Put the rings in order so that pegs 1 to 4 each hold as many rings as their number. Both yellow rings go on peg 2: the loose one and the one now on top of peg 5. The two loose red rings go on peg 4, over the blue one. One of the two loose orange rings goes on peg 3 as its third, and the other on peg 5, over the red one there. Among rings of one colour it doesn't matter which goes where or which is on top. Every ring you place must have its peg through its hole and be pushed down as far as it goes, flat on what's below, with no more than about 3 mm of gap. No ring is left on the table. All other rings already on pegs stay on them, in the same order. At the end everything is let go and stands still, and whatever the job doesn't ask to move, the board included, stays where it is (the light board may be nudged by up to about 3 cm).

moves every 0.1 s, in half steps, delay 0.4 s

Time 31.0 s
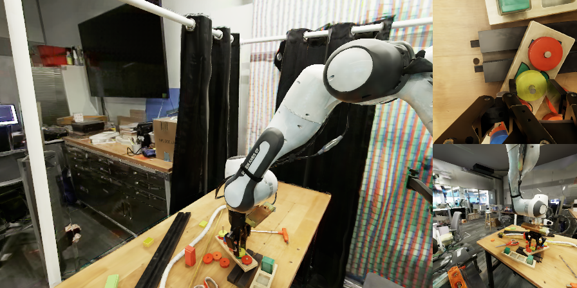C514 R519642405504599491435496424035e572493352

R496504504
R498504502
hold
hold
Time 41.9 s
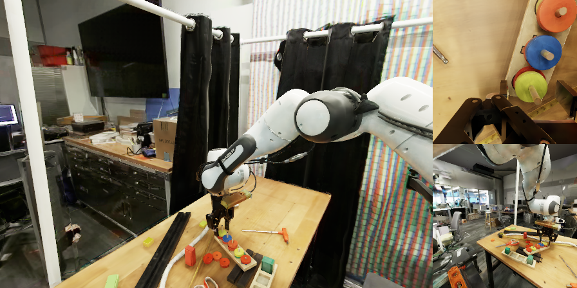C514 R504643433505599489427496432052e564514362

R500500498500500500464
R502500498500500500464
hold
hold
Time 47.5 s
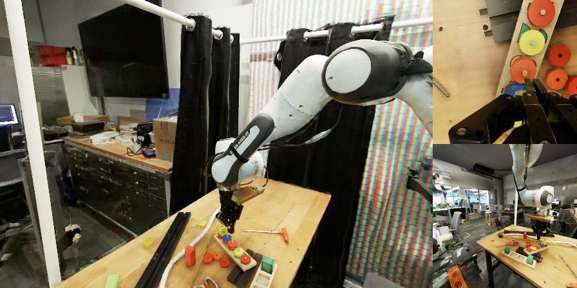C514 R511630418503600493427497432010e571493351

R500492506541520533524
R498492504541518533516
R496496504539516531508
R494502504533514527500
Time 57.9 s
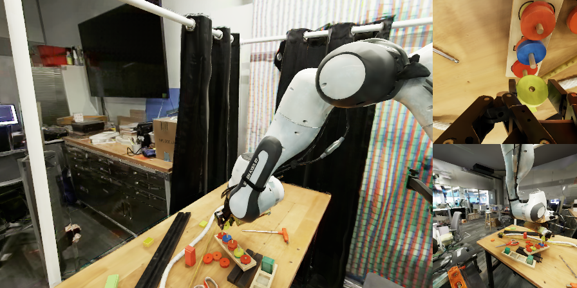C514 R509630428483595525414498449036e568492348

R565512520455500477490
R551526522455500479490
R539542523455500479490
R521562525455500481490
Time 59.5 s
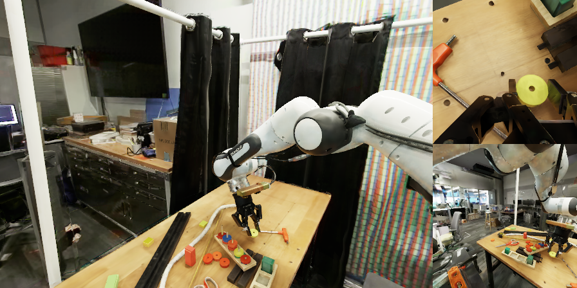C514 R536640427529584454413503451036e568523368

R488532512498500506490
R488530512498500506490
R488526512498500506490
R488526510498500506490
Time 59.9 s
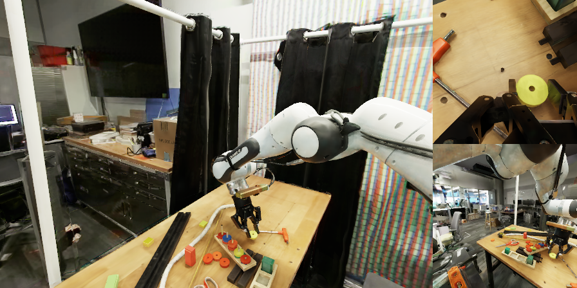C514 R535643428529583453413503451036e568527369

R490524510500500506490
R492516510
R496508510
R496500510
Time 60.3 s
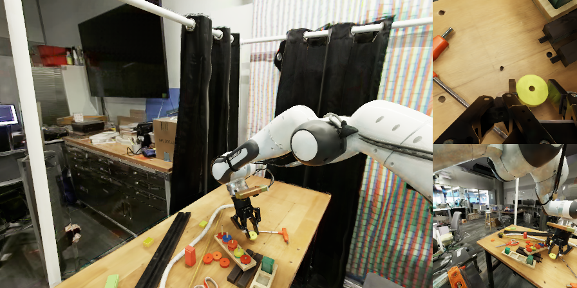C514 R535644428528583452413502451036e568529370

R498496506
R498496502
hold
hold
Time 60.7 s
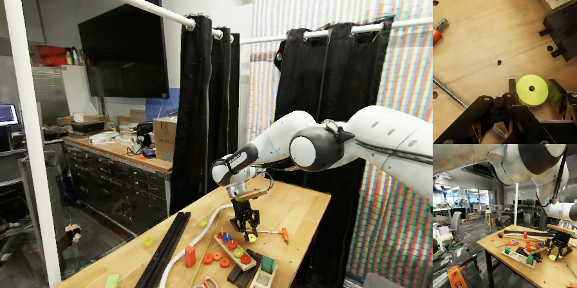C514 R534647429527583452413500451036e568532370

hold
R500502496
R502506496
R502508496
R502512496
R502512498
R502514498
R500512500
R500512500
R500510502
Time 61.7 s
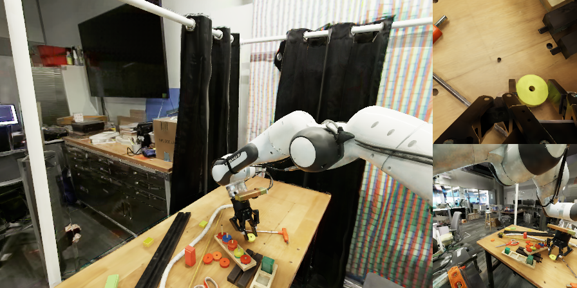C514 R534647429527583452413500451036e568532371

R500510502
R500508502
R500508502
R500508500
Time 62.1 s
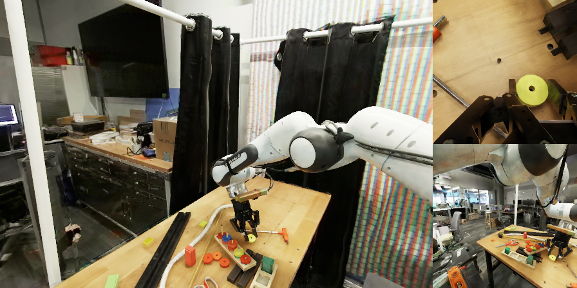C514 R534648429527583451413500451036e568533371

R500506500
hold
hold
hold
R500500500
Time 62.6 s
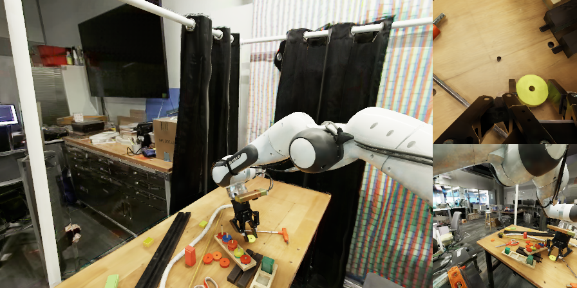C514 R534648429527584452413500451036e568533371

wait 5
R500498500500500500519
R500498500500500500519
R500498500500500500519
R500496498500500500514
R500494500498500500506
R500492500
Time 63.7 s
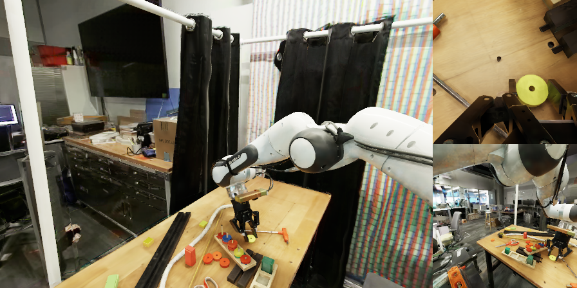C514 R534648430526584452413500451041e568533371

R500492500
R500492500
R500492500
R500492500
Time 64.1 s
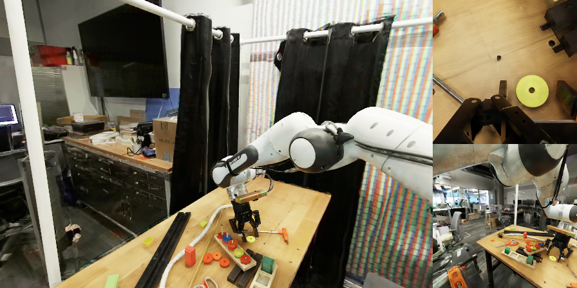C514 R534649429526584452413500451055e568533371

R500492500
R502494498
R502486498
R502478498
R500478500510500504500
R500478500520500511500
R500482498531500517500
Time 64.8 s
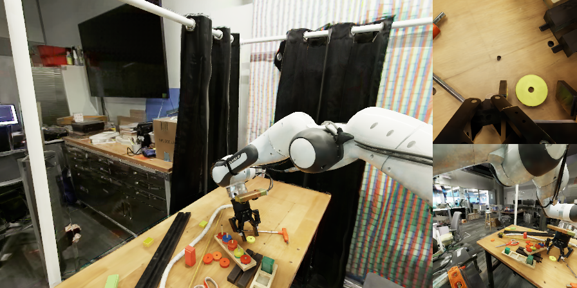C514 R534648430527584452413500451055e568532370

R504482490537500521500
R511480482539500521500
R515476474539500521500
R517478471539500521500
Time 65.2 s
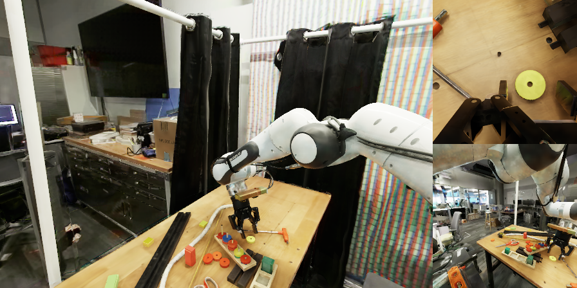C514 R532646432523588458413500451055e568526369

R519480471539500521500
R519490471537500521500
R519498473535500519500
R517502477531500517500
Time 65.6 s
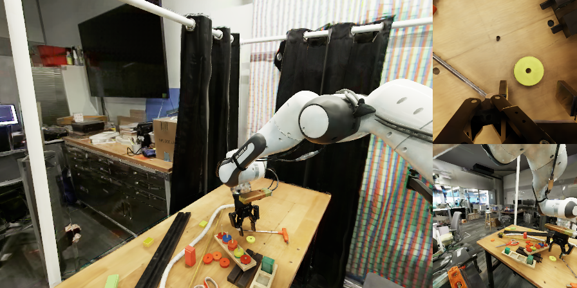C514 R531645434513596477413500451055e571512365

R515500478522500511500
R515494482512500506500
R510490488508500504500
R508488492506500502500
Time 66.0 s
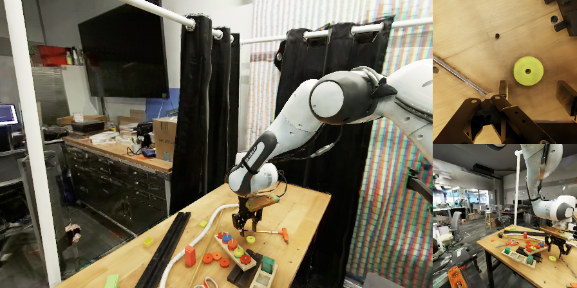C514 R531646433503600494413500451055e573503361

R508490494
R508492494
R506494494
R506494496
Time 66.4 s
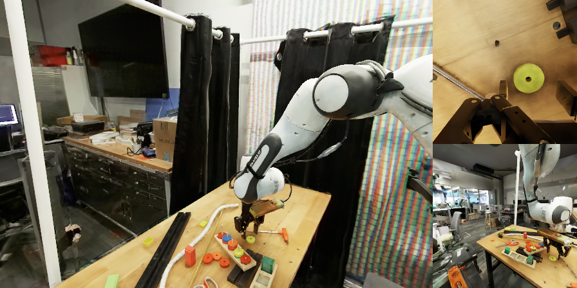C514 R532646432501600498413500451055e574500360

R504496498
hold
hold
hold
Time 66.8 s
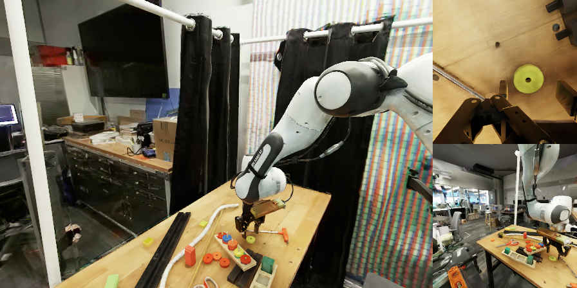C514 R532645431500600499413500451055e574499359

R500502504
R500502504
R500502504
R500502504
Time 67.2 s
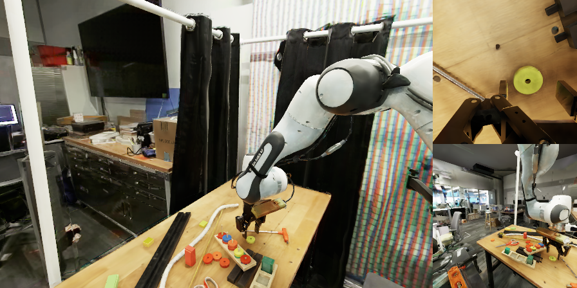C514 R533644431500600500413500451055e575498358

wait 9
R500504500
R500504500
R498508500
R498512500
R498516500
R498516500
R498516500
R496516502
R496516502
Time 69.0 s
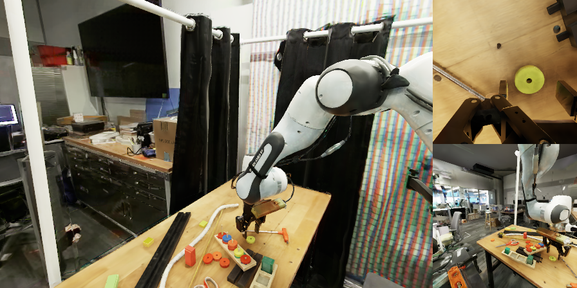C514 R533645431500600500413500451055e574499359

R496516504
R496514502
R496512502
R496510502
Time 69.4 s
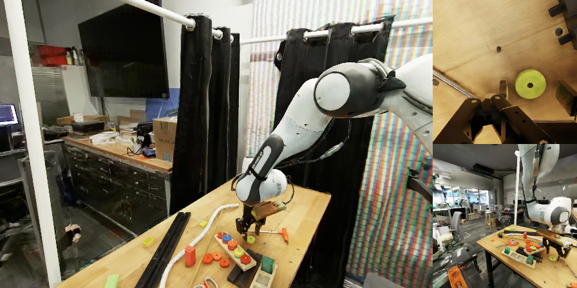C514 R533647430501600499413500451055e574500359

R496508502
R496506502
R496504502
R496504502
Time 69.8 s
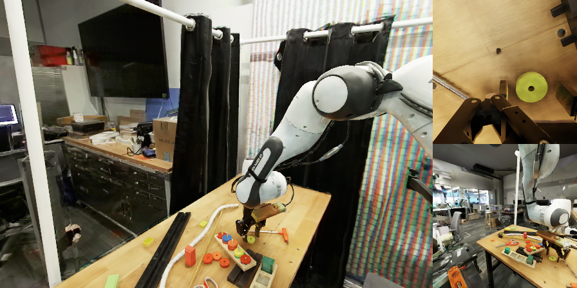C514 R533649430501600499413500451055e574501360

R496502502
R496502502
hold
R498502500500500500460
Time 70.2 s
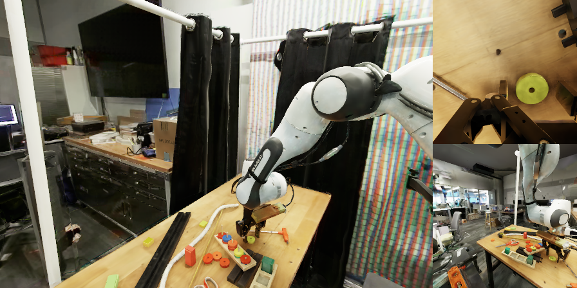C514 R533650430500600499413500451055e574502360

R500500500500500500460
R500500500500500500460
R500500500500500500460
R502500500500500500464
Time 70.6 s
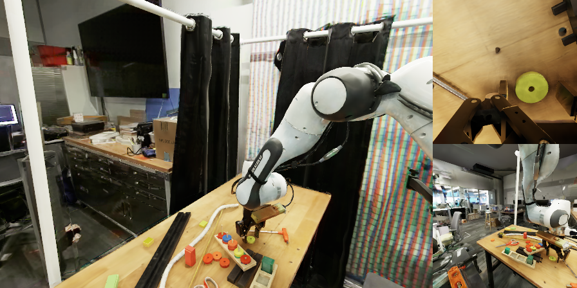C514 R533650430500600500413500451053e573502360

R502500500500500500464
R502500500500500500464
hold
hold
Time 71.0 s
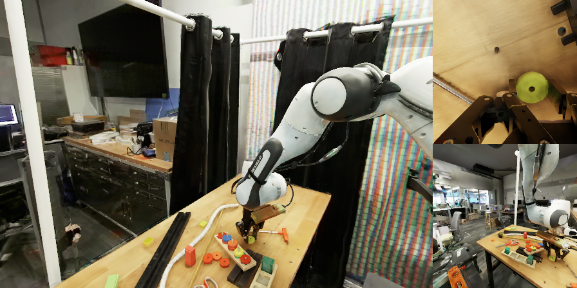C514 R533650430500600500413500451036e573502360

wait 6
R500486496
R502472494
R502446494
R502422494
R497394482
R495378468
R482400435492500494490
R471428411488500494490
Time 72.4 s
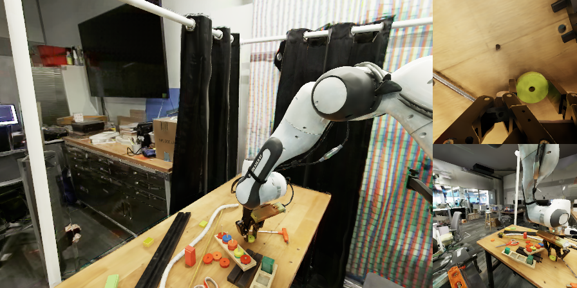C514 R532647432499600501413500451036e574500359

R467456401488500492490
R463476395488500492490
R467482401490500492490
R473482411490500492490
